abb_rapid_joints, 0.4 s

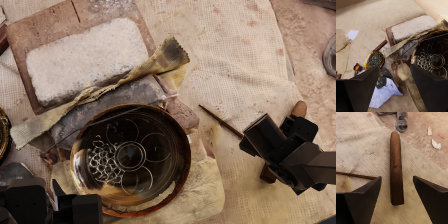R joints 16 96 22 -4 22 65, 232 -229 77, 30 -31 -90, -78 -63 -4, 57. L joints 8 55 65 -52 12 22, 277 232 419, 76 -11 -65, -27 -95 -15, 56. Camera 93 97 1193, 27 -11 -96, -38 -92 0
T_ROB_R: MoveAbsJ [16.3,96.2,22.4,-3.9,22.2,65.4], vmax, fine, tool0;
T_ROB_R: g_MoveTo 56.8;
T_ROB_L: MoveAbsJ [7.9,55.2,65.5,-51.9,12.1,22.3], vmax, fine, tool0;
T_ROB_L: g_MoveTo 55.7;

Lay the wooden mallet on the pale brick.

T_ROB_R: MoveAbsJ [17.1,107.8,21.9,7.2,21.9,65.6], vmax, fine, tool0;
T_ROB_R: g_MoveTo 53.1;
